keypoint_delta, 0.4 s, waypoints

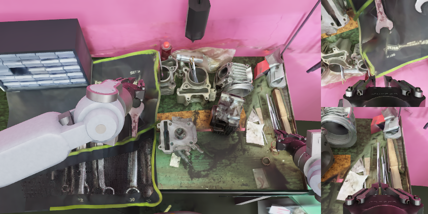R 384 889 291, -4 77 64, 100 0 7, 6. L -65 715 388, 18 72 67, -97 0 26, 20. Camera 918, 0 92 39, 100 0 0

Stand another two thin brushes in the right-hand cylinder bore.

R497494501506498501493499500 L500500500496501501504501499
